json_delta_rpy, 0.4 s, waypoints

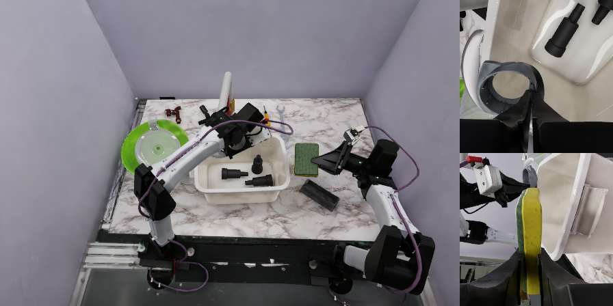R 282 -188 251, 41 91 -8, 23 -19 -95, 13. L 316 96 226, 43 -7 -90, -80 -49 -34, 4. Camera -162 30 974, 53 8 -85, 10 -99 -3

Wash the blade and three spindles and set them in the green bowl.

{"right": {"grip": 0.00}, "left": {"position": {"x": 46.1, "y": -24.3, "z": 4.9}, "rotation": {"roll": 0.7, "pitch": 1.0, "yaw": 0.6}, "grip": 0.00}}
